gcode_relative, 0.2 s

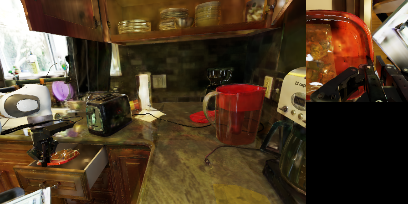R 100 341 184, -11 -17 -98, -66 -72 20, 10. Camera 214 -393 606, 51 81 -29, 83 -55 -6

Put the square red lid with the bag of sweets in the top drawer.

G91 G1 X11.9 Y13.7 Z-14.5 A0.2 B0.2 C0.2 S0.0
